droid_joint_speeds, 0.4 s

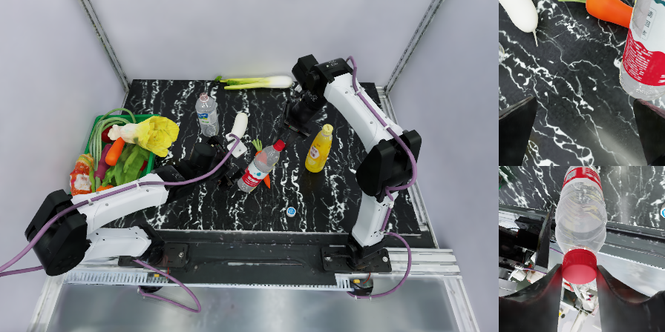R joints 25 107 109 -83 -27 39, 276 -71 236, -6 46 -88, -23 -87 -44, 30. L joints -45 65 34 -2 -6 16, 256 92 136, 67 -51 -54, -72 -64 -29, 88. Camera -198 8 884, 52 1 -85, 2 -100 0

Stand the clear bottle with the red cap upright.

[0.00, -0.01, -0.01, 0.01, 0.00, 0.02, 1.00, -0.12, 0.06, -0.10, 0.22, -0.08, 0.03, 0.00]
